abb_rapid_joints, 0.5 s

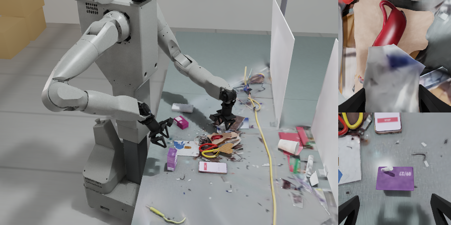R joints -8 -78 59 128 -78 -15 -37, 362 -273 171, 56 15 -81, 27 -96 1, 81. L joints 24 18 -38 -79 -60 -4 89, 565 91 87, -3 -2 -100, -82 57 1, 55. Torso joints -194. Base. Head 0 57. Camera 985 -1530 1310, -36 74 -56, 90 43 0
T_ROB_R: MoveAbsJ [-7.9,-78.4,58.8,128.0,-78.5,-15.3,-37.5], vmax, fine, tool0;
T_ROB_R: g_MoveTo 80.9;
T_ROB_L: MoveAbsJ [24.2,17.9,-38.0,-78.5,-60.3,-3.7,88.9], vmax, fine, tool0;
T_ROB_L: g_MoveTo 55.1;
Set_torso [-193.8];
Set_base [0.0,0.0,0.0];
Set_head [0.0,56.9];

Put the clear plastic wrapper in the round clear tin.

T_ROB_R: g_MoveTo 81.1;
T_ROB_L: MoveAbsJ [21.3,18.1,-42.9,-85.7,-61.4,9.5,90.1], vmax, fine, tool0;
T_ROB_L: g_MoveTo 41.4;
